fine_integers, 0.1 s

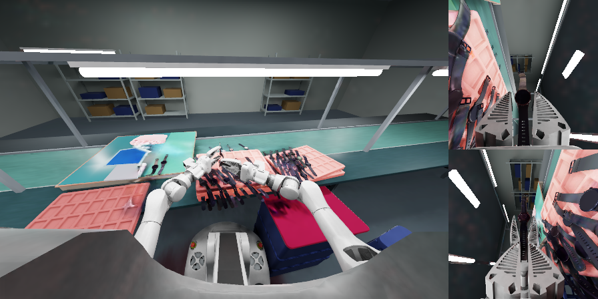R 303 26 235, 50 87 0, 0 -1 -100, 17. L 399 57 234, 84 -54 0, 0 0 100, 59. Base. Camera -231 25 669, 84 0 -55, 0 -100 1
30306,2637,23478,-15370,4085,-4109,1699,39933,5695,23404,14304,7800,7761,5874,0,0,0

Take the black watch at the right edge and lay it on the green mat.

30295,2639,23492,-15368,4083,-4108,376,40246,5582,23461,14256,7766,7770,3059,-1,1,-1
